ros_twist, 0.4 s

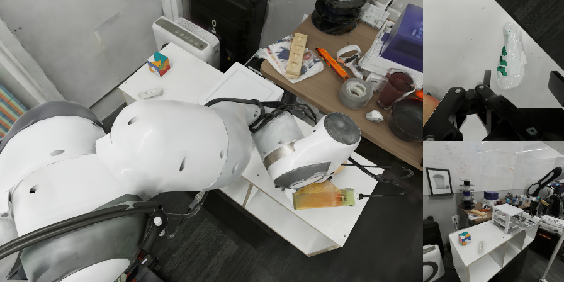R 635 -273 64, 0 0 -100, -70 71 0, 70. Camera 295 -266 848, 34 31 -89, 66 -75 -1

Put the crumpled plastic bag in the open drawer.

twist: {linear: {x: 0.015, y: 0.005, z: -0.050}, angular: {x: 0.01, y: -0.01, z: -0.10}}
gripper: {position: 0.070}
